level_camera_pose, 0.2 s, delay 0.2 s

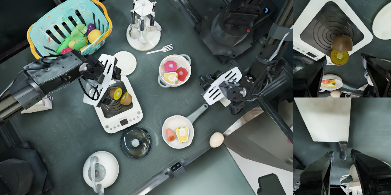R 231 698 186, -24 90 36, -75 6 -66, 29. L -101 615 127, 19 98 -7, 31 1 95, 61. Camera 716, 1 99 17, 100 -1 0
R558675297476590536425506434029 L475654282519598493531501595061

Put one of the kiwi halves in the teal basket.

L475660282521598495524500597061
